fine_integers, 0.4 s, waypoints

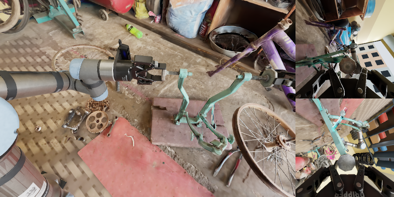R 591 -276 407, -26 97 1, -86 -23 46, 65. L 500 68 406, 27 -96 0, -18 -5 98, 69. Camera 152 4 751, 54 19 -82, 33 -94 -1
59117,-27564,40652,-11805,14713,17362,6504,50005,6824,40577,15852,619,3594,6924

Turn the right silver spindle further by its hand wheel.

59130,-27460,40523,-13878,10856,14196,7583,50001,6819,40560,13980,7543,-3521,6889
